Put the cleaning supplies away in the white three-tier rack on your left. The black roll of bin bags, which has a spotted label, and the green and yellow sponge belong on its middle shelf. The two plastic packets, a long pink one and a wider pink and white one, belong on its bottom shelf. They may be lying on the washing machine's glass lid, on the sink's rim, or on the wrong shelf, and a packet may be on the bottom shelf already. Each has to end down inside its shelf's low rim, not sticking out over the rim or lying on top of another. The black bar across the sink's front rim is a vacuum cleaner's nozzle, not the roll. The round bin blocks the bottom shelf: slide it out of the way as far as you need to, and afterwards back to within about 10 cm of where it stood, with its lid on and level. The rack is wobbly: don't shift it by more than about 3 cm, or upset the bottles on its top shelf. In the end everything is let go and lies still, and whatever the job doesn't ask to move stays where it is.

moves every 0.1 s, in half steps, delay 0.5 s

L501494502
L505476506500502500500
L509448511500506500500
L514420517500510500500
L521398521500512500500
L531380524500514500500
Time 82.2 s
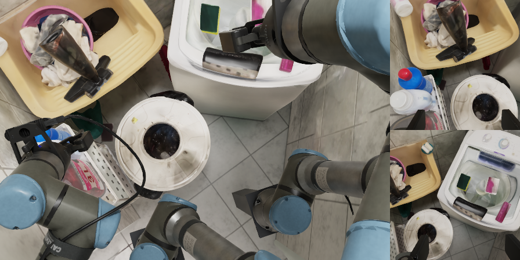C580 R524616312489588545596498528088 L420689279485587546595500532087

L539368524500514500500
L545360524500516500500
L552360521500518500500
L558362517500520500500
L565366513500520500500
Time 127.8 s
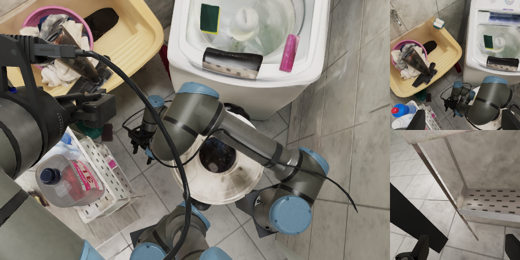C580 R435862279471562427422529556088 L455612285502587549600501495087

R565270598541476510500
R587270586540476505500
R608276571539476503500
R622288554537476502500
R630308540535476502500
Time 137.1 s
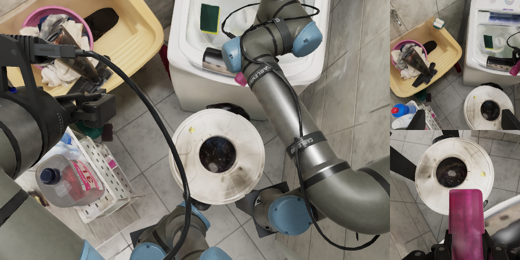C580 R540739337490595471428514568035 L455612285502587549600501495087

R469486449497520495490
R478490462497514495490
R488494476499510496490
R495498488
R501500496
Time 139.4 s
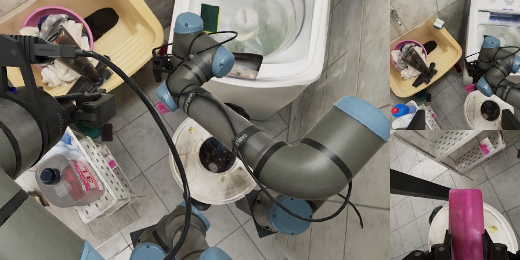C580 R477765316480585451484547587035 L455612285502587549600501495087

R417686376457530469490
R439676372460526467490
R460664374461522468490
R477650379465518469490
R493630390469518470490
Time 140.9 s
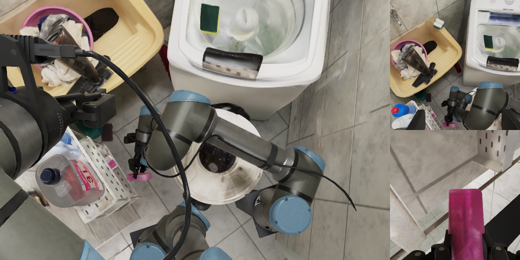C580 R434859256479544412559577524035 L455612285502587549600501495087

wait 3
R497508497504500499490
R487530494512496501490
R474562490524492503490
R456592487536488506490
R437612486546490507490
R420622487550494513490
R407620490552502515490
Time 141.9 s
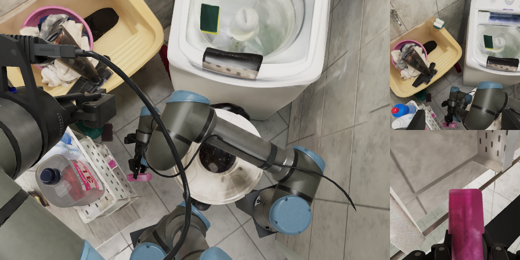C580 R434860256479545413559577525035 L455612285502587549600501495087

R398608491550508521490
R395588490547512524490
R399568489540514526490
R412546489532516526490
R432528491523514521490
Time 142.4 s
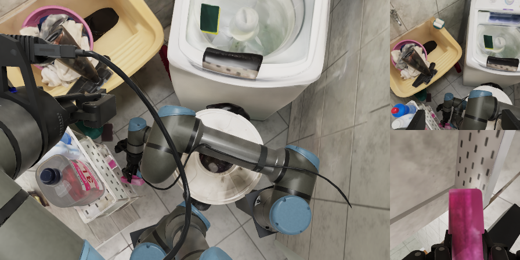C580 R421882253480568429552568551035 L455612285502587549600501495087

R458514494513510514490
R480506496505504506490
R494502498
hold
hold
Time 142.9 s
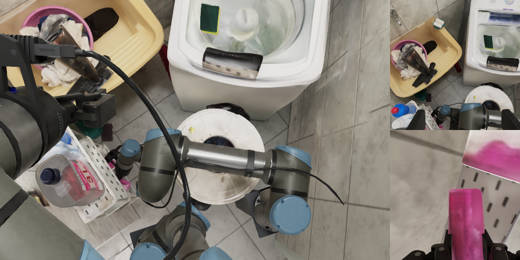C580 R398899251458581459546558568035 L455612285502587549600501495087

hold
R500506500502500499490
R502514499503502497490
R504522499504502495490
R504524499504502493490
R502522499504500493490
R502520499504500493490
R502522499502500494490
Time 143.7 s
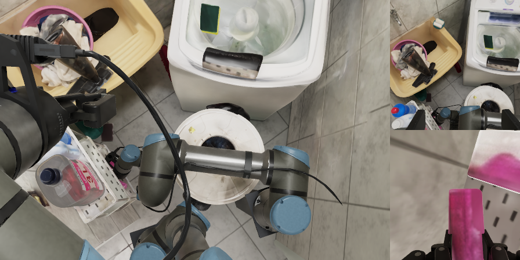C580 R395901251456582462546556569035 L455612285502587549600501495087

R502522499504500495490
R502514499
R502506499501500498518
R500502500501500498518
R500500500500500500518
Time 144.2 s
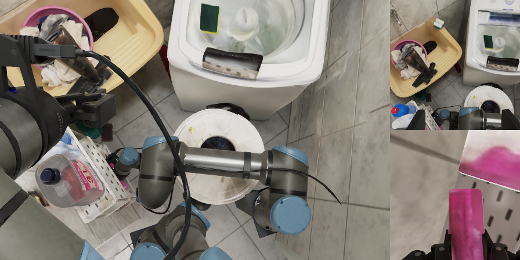C580 R396905250460584465549552570035 L455612285502587549600501495087

R499500502500500500511
hold
hold
hold
hold
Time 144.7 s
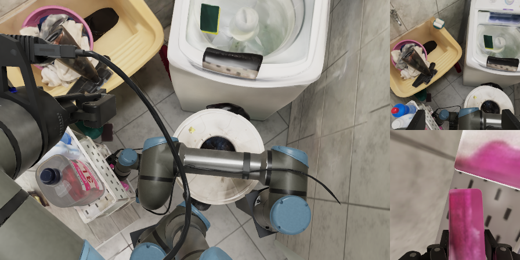C580 R397908250462586466550550570053 L455612285502587549600501495087

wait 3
R499492502
R499484502499500504500
R498478501496500507500
R494474500495500509500
R493474502496500507500
R495474503498500506500
R493474502498500508500
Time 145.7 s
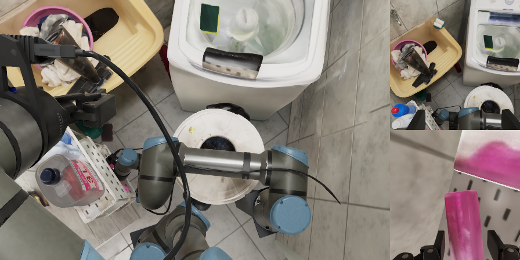C580 R397907250462586465550551570053 L455612285502587549600501495087

R494474500496500507500
R494482500
R494490500
R496496501
R496496501
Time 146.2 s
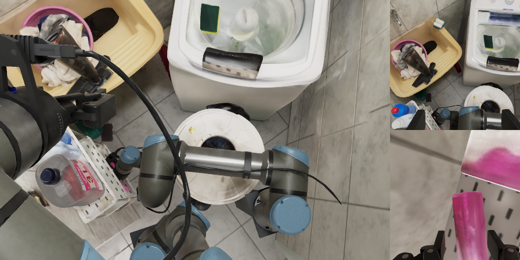C580 R396903250458583463547555569053 L455612285502587549600501495087

hold
hold
hold
hold
hold
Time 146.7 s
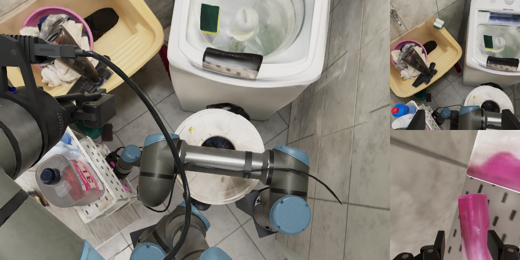C580 R395900251455581462546557568053 L455612285502587549600501495087

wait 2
R514492502497500495500
R553472511484500485500
R609438519465504469500
R658398523445510459500
R685356516434516456500
R687328509427522458500
R668320503432526463500
R631342501441526472500
R584392499461518482500
R538452499481508492500
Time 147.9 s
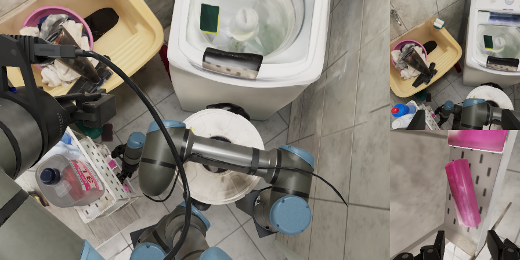C580 R421884254471575440563562547053 L455612285502587549600501495087

R509488498
hold
hold
hold
R505498506502500501500
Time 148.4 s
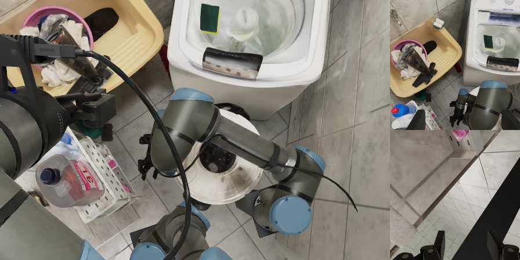C580 R447855254473552419580559512053 L455612285502587549600501495087

R519494522509500498500
R540486547518500495500
R567478570526500491500
R596470586531498488500
R626460597536496483500
R657452604539494480500
R687444601540490476500
R715438592539488472500
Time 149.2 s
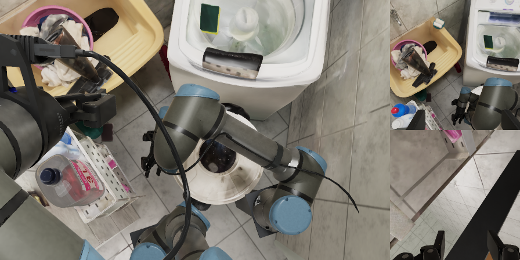C580 R454852261474559424582556516053 L455612285502587549600501495087

R734432577536484469500
R747430560534484468500
R748428541528482467500
R743430523524482467500
R725434507518482468500
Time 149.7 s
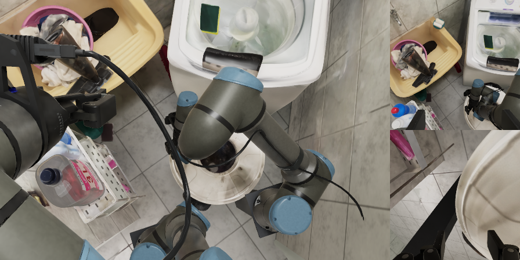C580 R490841282490582444587534535053 L455612285502587549600501495087

R700442494515484471500
R664450487511486476500
R625462486508488481500
R576478491503492488500
R533492495502496494500
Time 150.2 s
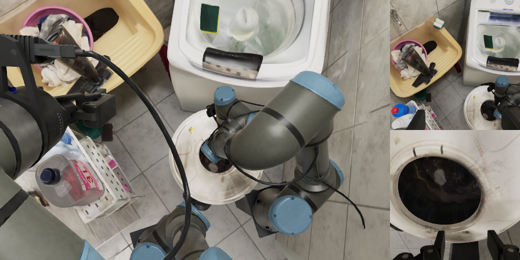C580 R540827291516591462587505549053 L455612285502587549600501495087

R509498498
hold
hold
hold
hold
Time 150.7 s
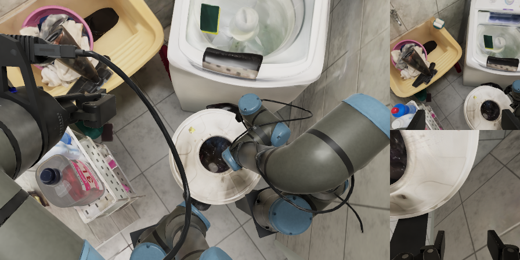C580 R571818289534589471581488557053 L455612285502587549600501495087

R502504501
R502514499497496503500
R507528498491492508500
R512542493488486513500
R517556492485482516500
R520568487486478519500
R524576482483474522500
R528580475484472525500
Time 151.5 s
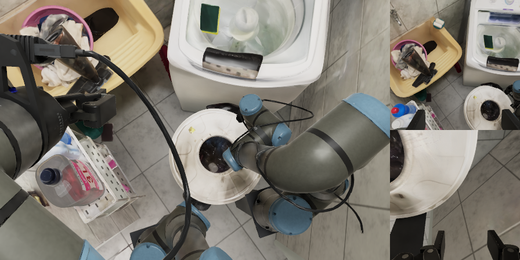C580 R571819289533590470580490559053 L455612285502587549600501495087

R530584469481470528500
R532584463483470528500
R534584456485470531500
R533580451487472532500
R533574445489472530500
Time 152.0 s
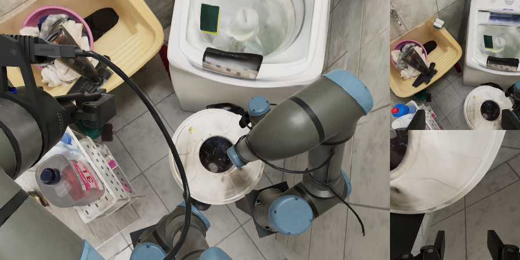C580 R575833286526590465570508571053 L455612285502587549600501495087

R528566446492474529500
R524558447493474525500
R521550450493478523500
R515540456496482520500
R512530466497488516500
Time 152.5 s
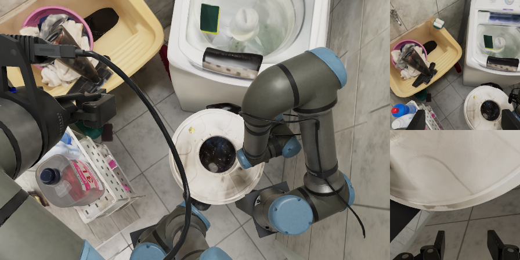C580 R583853276512590459545532583053 L455612285502587549600501495087

R506518479499492510500
R503508490
hold
hold
hold
